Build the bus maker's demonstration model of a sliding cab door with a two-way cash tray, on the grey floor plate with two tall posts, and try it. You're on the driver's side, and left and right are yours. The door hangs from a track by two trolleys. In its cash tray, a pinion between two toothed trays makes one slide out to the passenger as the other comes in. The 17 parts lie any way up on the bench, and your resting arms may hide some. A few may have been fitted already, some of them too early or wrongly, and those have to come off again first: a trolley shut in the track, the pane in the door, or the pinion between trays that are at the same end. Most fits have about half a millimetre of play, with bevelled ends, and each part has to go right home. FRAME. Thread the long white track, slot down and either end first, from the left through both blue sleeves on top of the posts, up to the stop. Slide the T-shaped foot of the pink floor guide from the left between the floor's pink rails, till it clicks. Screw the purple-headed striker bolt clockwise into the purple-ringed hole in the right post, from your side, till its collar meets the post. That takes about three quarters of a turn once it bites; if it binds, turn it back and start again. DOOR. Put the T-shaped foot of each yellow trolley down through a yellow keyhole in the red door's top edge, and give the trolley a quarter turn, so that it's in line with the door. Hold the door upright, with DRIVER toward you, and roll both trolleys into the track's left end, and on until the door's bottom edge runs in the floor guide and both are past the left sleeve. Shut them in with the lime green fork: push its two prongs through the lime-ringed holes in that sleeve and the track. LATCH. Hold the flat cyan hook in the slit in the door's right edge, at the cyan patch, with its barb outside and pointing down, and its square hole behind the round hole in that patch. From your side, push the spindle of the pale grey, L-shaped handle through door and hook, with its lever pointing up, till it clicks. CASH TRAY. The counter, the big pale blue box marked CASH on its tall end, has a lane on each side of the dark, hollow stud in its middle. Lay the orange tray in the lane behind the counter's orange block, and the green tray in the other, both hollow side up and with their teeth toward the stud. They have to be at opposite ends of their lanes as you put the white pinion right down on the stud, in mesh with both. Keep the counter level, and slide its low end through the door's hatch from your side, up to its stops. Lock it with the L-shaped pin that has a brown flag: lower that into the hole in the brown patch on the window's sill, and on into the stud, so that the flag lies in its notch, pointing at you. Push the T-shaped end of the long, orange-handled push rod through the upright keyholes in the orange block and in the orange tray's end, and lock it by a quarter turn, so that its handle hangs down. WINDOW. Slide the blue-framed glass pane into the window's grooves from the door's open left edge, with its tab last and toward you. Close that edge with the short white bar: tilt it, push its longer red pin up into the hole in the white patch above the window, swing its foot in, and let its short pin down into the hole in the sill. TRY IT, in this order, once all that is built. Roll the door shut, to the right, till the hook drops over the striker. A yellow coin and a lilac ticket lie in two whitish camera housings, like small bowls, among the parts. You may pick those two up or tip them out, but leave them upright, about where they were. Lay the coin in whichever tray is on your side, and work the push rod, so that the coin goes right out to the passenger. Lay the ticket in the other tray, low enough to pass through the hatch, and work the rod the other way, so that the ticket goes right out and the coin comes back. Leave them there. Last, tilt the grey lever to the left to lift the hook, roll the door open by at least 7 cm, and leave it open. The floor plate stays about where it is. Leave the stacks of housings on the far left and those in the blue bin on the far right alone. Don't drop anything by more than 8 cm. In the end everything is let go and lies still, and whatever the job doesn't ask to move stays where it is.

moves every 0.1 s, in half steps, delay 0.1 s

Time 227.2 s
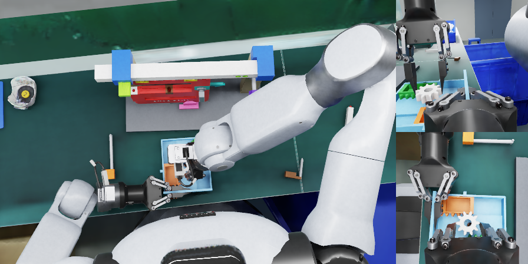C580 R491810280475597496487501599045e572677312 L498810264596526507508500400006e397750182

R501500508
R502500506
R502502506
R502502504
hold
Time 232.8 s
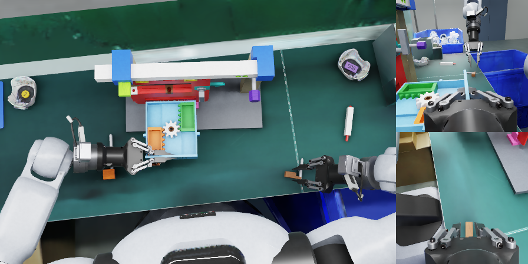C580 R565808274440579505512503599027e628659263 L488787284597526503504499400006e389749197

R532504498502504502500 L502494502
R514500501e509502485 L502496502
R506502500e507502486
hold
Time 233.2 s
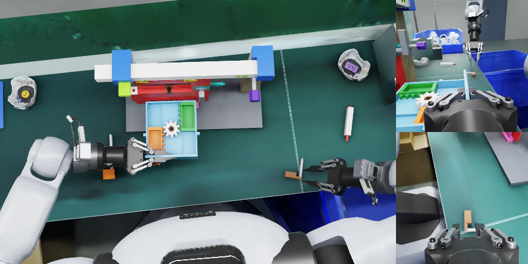C580 R570808274439579507514502599027e629659261 L488787285597525503504499400006e388748197

hold
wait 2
L500498504
L499498508
L499498510
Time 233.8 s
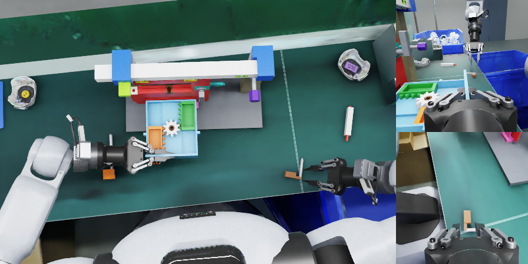C580 R570808274439579507514502599027e629660261 L488786285597525503504500400006e388748198

L499502508
L499502508
L497502510
L499502510e493496508
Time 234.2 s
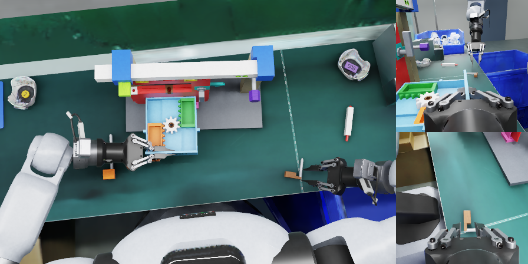C580 R570808274439579507514502599027e629660261 L488786287597525503503500400006e388749199

L499500510e493494510
L497500512
L497500516
L500500500500500500495
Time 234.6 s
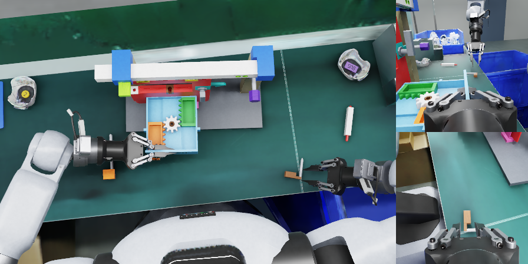C580 R570808274439579507514502599027e629660261 L488786288597525502502499400006e387748201

L500500500
hold
hold
hold
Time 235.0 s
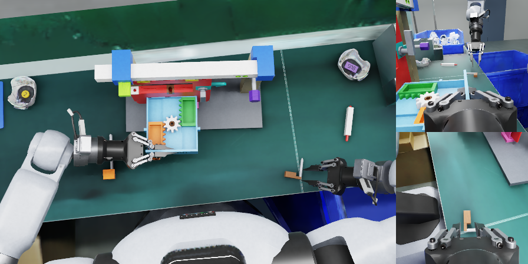C580 R570808274439579507514502599027e629660261 L488786288597525502502499400006e387748201

L500502500502498504495
L502504498502496506495
L504502496
L502502496
hold
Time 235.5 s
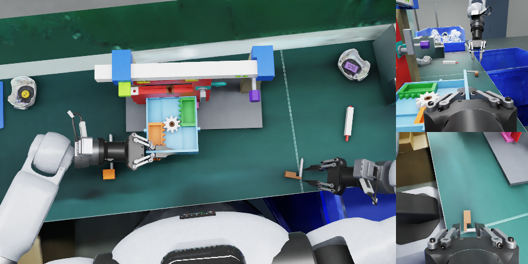C580 R570808274439579507514502599027e629660261 L488787287596527504504500400006e387748200

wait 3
L498500502500500498495
L498500504500502496495
L497500508
L499500508
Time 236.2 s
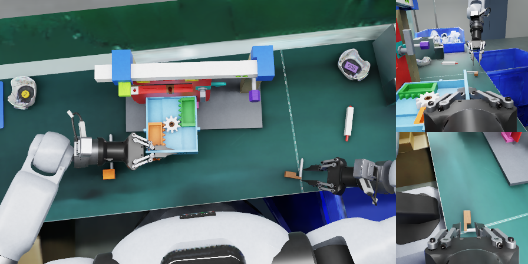C580 R570808274439579507514502599027e629660261 L488787288596526503503500400006e387748201

L499500508
L499500508
L501500508
L501500508
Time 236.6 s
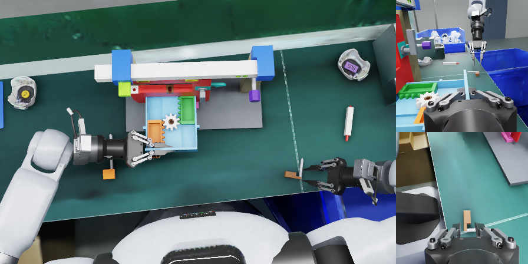C580 R570808274439579507514502599027e629660261 L488787289596526503503500400006e388749202

L501500508
L499500508e493494510
L500500506e491494509
L500500506
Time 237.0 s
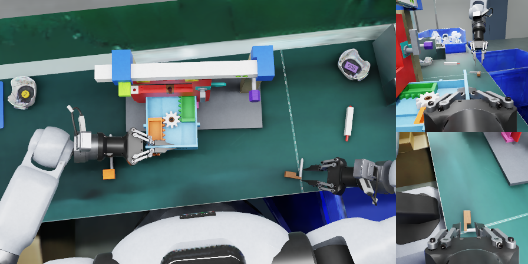C580 R570808274439579507514502599027e629660261 L488787290597526503503500400006e387749203

L501500508
L501500508
L502500504
hold
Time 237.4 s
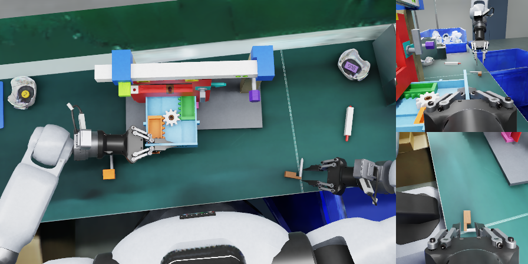C580 R570808274439579507514502599027e629660261 L488787292596526503503500400006e387749205

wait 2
L500500506
L499500510
L499500514
L499500508
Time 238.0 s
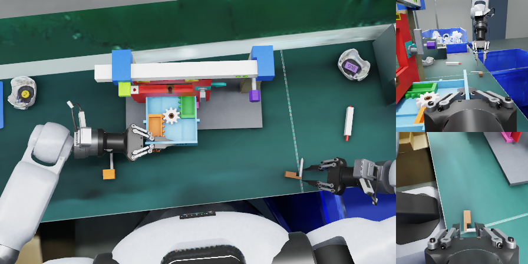C580 R570808274439579507514502599027e629660261 L488787293597526503503500400006e388750206

L499500508
L499500510
L499500514
L499500510e493494512
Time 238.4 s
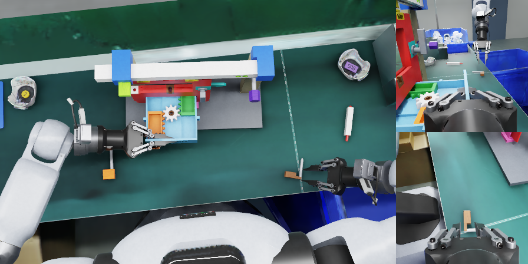C580 R570808274439579507514502599027e629660261 L488787295597526503503500400006e388750207

L499500510e491492511
L499502510
L499500514
L499500508
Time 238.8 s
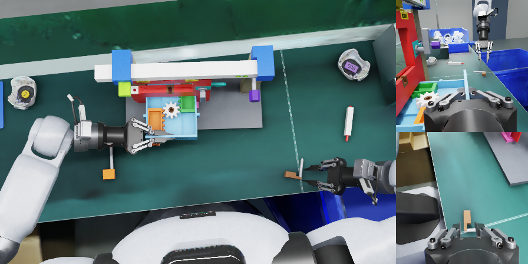C580 R570808274439579507514502599027e629660261 L488787297597526503503500400006e387750210

L499500508
L499500510
L499500514
L499500510
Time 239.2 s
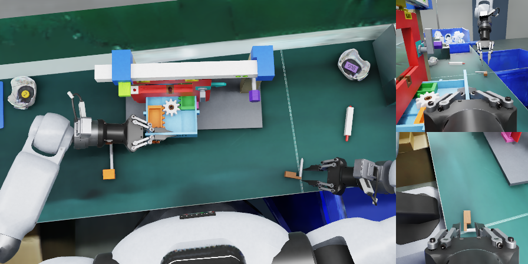C580 R570808274439579507514502599027e629660261 L488787299597526503503500400006e388750211

L499500510e493494512
L499500512e493492514
L497502514
L497500508
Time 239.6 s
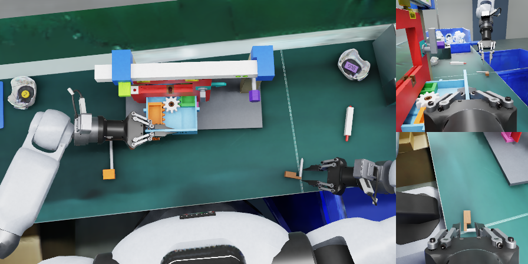C580 R570808274439579507514502599027e629660261 L487787301597526503503500400006e387750213

L499500508
L499500510
L499500514
L499500510
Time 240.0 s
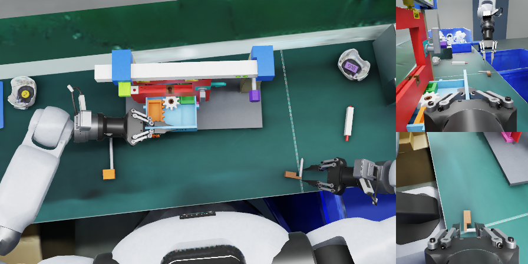C580 R570808274439579507514502599027e629660261 L487787303597526503503500400006e388751215

L499500510
L499500512e493492514
L499500514e493492516
L497500508
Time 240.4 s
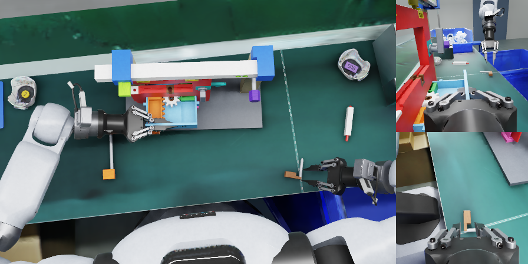C580 R570808274439579507514502599027e629660261 L487787305597526503503500400006e388750217

L500500506
L499500508
L499500508
L499500508
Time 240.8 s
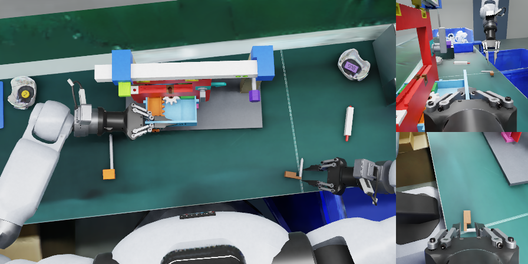C580 R570808274439579507514502599027e629660261 L487787306597526503503500400006e388750218

L499500508
L499500510
L499500510e493492512
L499500508e493492512
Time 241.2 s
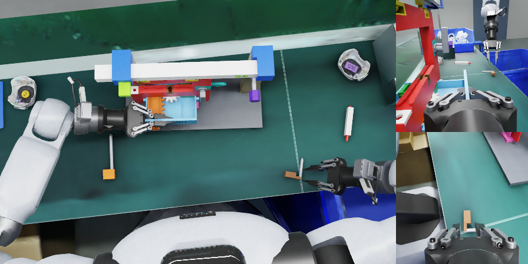C580 R570808274439579507514502599027e629660261 L487787308597526503503500400006e388750220

L497500508
L497500510
L497500508
L499500508
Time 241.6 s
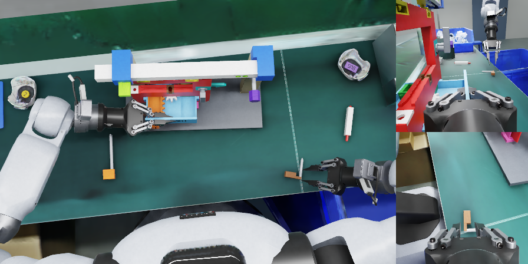C580 R570808274439579507514502599027e629660261 L487787308597526502502499400006e387750221

L499500508
L499500508
L499500508
L499500508
L497500508
L497500508
L499500508502498500517
L499500508502498500517
L497500508500498500514
L496504502
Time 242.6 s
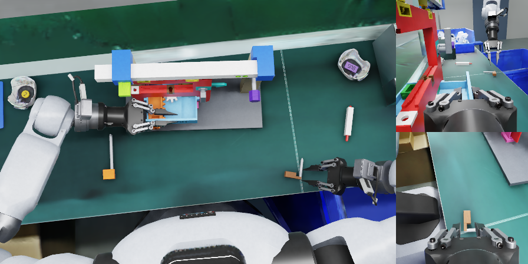C580 R570808274439579507514502599027e630660261 L487787309597525503503500400021e387750221

hold
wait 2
R490518499
R482536501
R480534501
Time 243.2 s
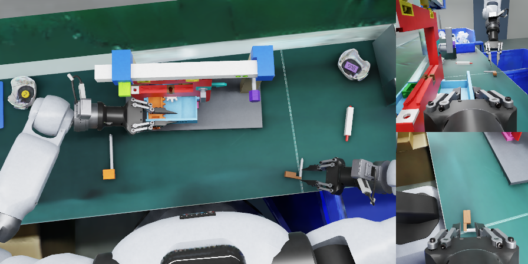C580 R569811274439579507514502599027e631662260 L487787309597526503503500400021e387750221

R484524505
R486520503 L482494499
R486518503 L462490499
R490512501 L450486501
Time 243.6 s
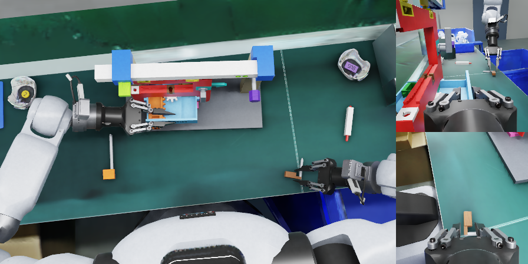C580 R565816275439579507514502599027e635670257 L485786309597526503503500400021e386749221

R494506502 L450488501e472468496
L456488501e474466498
L462492499
L472492498
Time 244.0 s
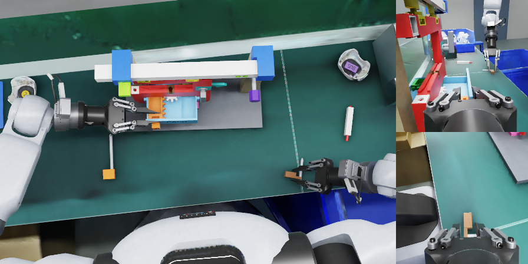C580 R564817275439579507514502599027e636672256 L475784309597526503503500400021e382744220

L484494501
R500500500498502500472 L486494501
R500500500498502500472 L486494499e486480503
R500500500500500500483 L484496501e484476505
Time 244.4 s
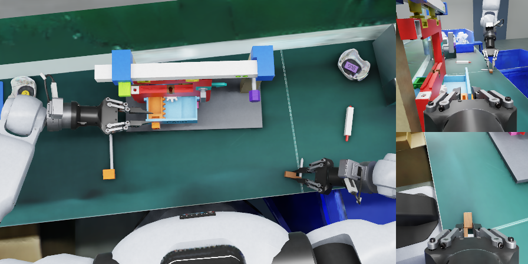C580 R564817275439579507514502599015e636672256 L471782308597525503503500400021e380741220

R500500500500500500485 L488498501
R500500502500500500485 L490496501
R500500502500500500485 L488494499
L488496499
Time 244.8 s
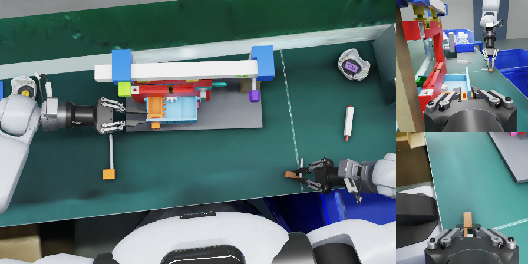C580 R564817275439579507514502599015e636672256 L469782308597526503503499400021e378738220

L492496501
L496498502e492486505
Le492486505
hold
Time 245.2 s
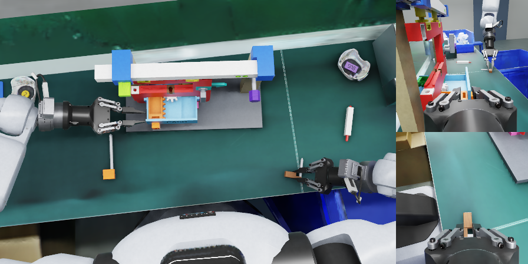C580 R564817275439579507514502599015e636672256 L468782308597526503503500400021e377737220

hold
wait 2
R498484500 L514480497496494496500
R498468500500502500490 L526462494491488491500
R484450505506512506490 L547446481481484485500
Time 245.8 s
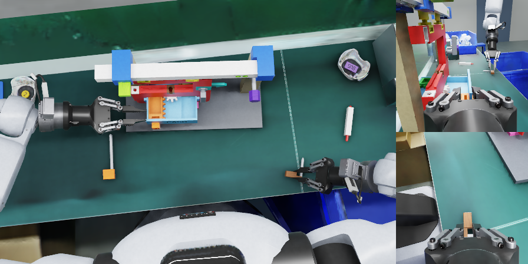C580 R564814276439579508515502599015e634669256 L470778309597523507508496400021e376735218

R471442508509520513490 L564436476475478482500
R455450511511530521490 L589450464469478482500
R447458518512536525490 L607464457467478482500
R443466516512538527490 L620484452465480486500
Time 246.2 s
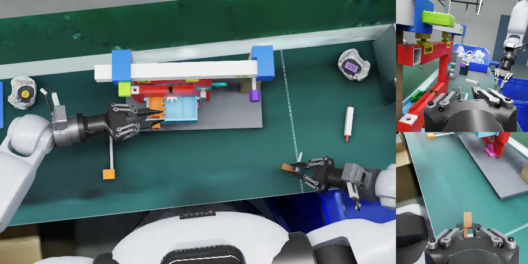C580 R557805280433569528535497594015e634667255 L485769306596514522525474407021e375733211

R445468518514538525490 L624496448463484489500
R445470518514538525490 L624508450461488491500
R445468518514538527490 L619516454460490493500e549570483
R445468518514538527490 L605544459460492497500e559576488
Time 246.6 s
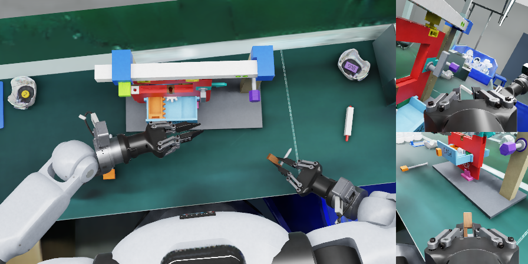C580 R547798286434552553560495580015e639680245 L508772298594517530534449421021e381741207

R447470518512538525490 L593564464458494499500
R444468520514538527490 L562560474468496500500
R444466522516540527490 L539544485480498501500
R453474517512536525490 L515526493490498501500
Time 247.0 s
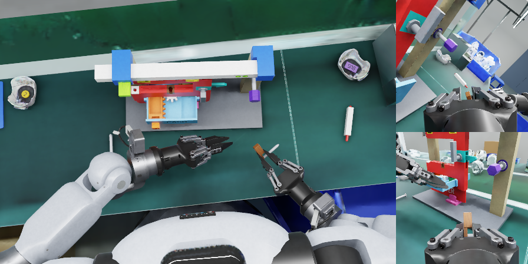C580 R536792291444534576580499560015e641700230 L522783294593524529537433436021e390752206

R459476515511530521490 L506508494
R473486510507520513490 Le487490513
R483492507503512508490 Le487488517
R494496504502506504490
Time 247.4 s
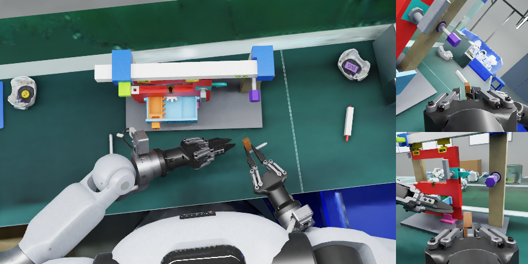C580 R530789293454524585588506546015e638717217 L522784293593524529537432437021e390752207

hold
hold
hold
hold
hold
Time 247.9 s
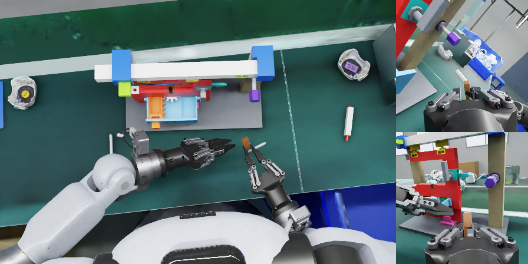C580 R530789293454523586589506546015e638718216 L522784293593524529537432437021e390752208

hold
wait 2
L516504501500502500500
L530508504
L530512502498504500500
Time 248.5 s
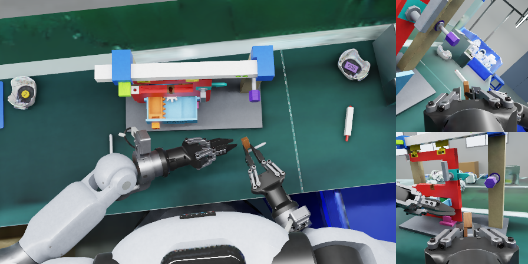C580 R530788293454523586589506546015e638719216 L525784293593524528537432437021e390753209

L524512504
L520508505
L516508503e501502520
L512508503e496498522
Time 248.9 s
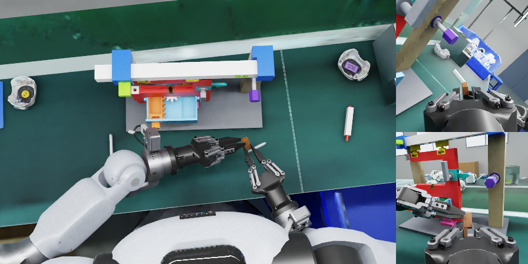C580 R530788293454523586589506546015e638719216 L530785294593523527536431437021e394757212

L510508503
L512506503
L512504503
L508506503
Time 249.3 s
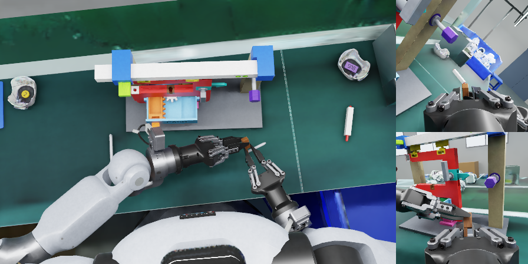C580 R530788293454523586589506546015e638719216 L532785294593524527535431437021e394757214

L506506502
L502506502e495496514
L500504500e493494512
L498504500500500500478
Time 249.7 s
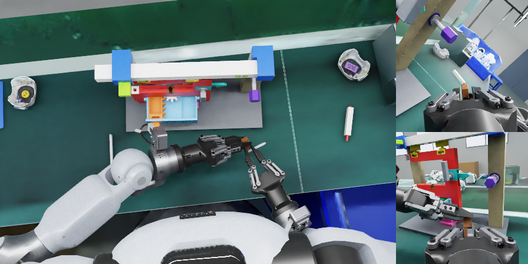C580 R530788293454523586589506546015e638719216 L533786295593524527536431437021e395757215

L500504500498500500478
L500504498498500500487
L500502498500500500490
L500500498500500500490
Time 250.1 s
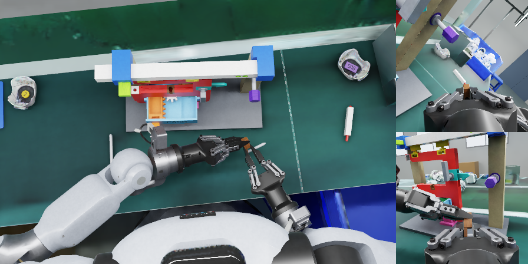C580 R530788293454523586589506546015e638718216 L533786295593524527536431437011e394757216

L500500498500500500490
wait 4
R502500500500500500514
R502500500500500500512
R502500500500500500510
hold
hold
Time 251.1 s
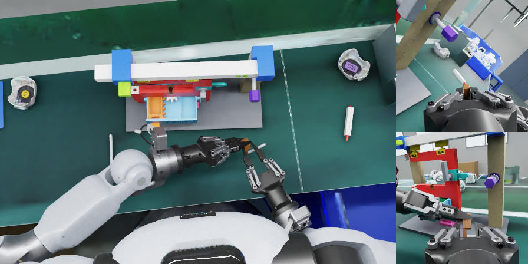C580 R530788293454523586589506545026e638718216 L533786294593524527536431437011e394757216

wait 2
R505498490
R510496479
R516492465
R519490457
